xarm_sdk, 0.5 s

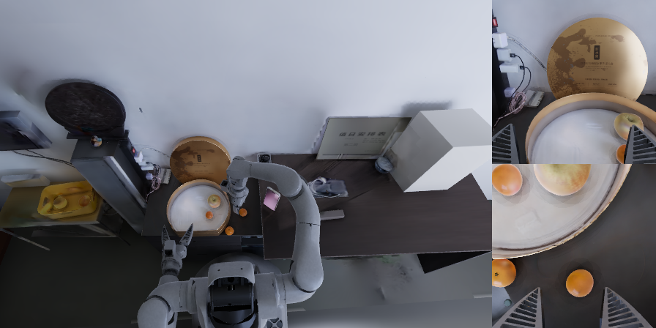R 472 -35 111, -1 -1 -100, 86 -50 0, 64. L 340 261 220, 93 0 -36, 0 -100 -2, 119. Camera -110 -36 1457, 53 -3 -84, -6 -100 0
right.set_servo_cartesian([472.4, -35.3, 110.6, -179.9, 0.7, 59.7])
right.set_gripper_position(456)
left.set_servo_cartesian([340.4, 261.3, 220.2, -177.5, -69.1, -2.5])
left.set_gripper_position(843)

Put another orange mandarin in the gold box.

right.set_servo_cartesian([473.4, -44.7, 86.0, -180.2, 0.2, 60.0])
right.set_gripper_position(479)
